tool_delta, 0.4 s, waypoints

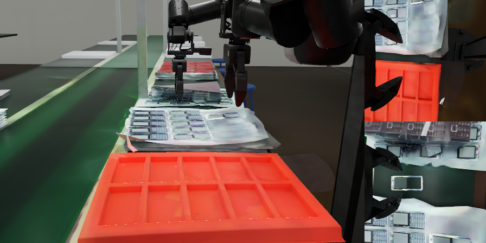R -12 340 1441, 0 100 0, 8 0 -100, 67. L 143 242 959, 0 100 1, 9 1 -100, 92. Camera 397, 0 29 96, 100 -1 0

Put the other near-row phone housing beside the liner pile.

R497556501502491495501 L500500500
